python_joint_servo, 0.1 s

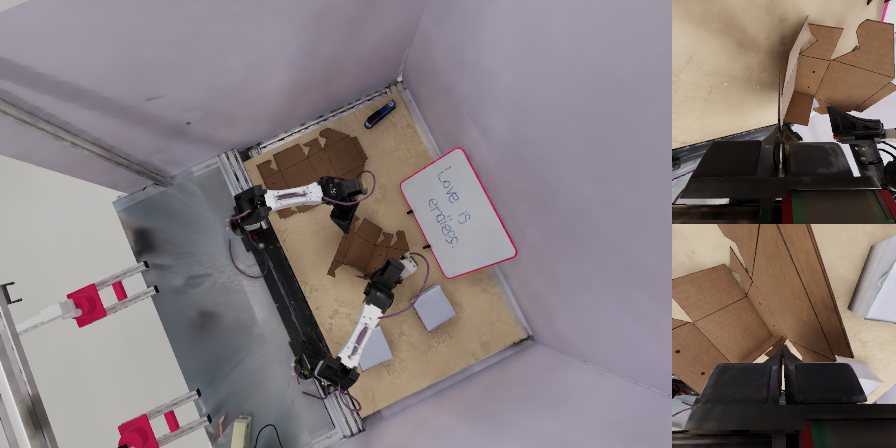R joints 33 107 94 -53 7 20, 357 -87 137, 39 11 -92, 19 -98 -3, 0. L joints -12 100 75 -48 33 -54, 321 116 132, 11 -58 -80, 57 -62 53, 2. Camera 236 43 1490, 4 8 -100, 89 -45 0
right.servo_j([0.567, 1.874, 1.637, -0.921, 0.128, 0.349])
right.gripper.move(0.000)
left.servo_j([-0.211, 1.753, 1.306, -0.833, 0.577, -0.949])
left.gripper.move(0.002)

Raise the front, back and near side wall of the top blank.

right.servo_j([0.581, 1.784, 1.593, -0.835, 0.172, 0.480])
left.servo_j([-0.265, 1.897, 1.461, -1.055, 0.335, -0.983])
left.gripper.move(0.000)
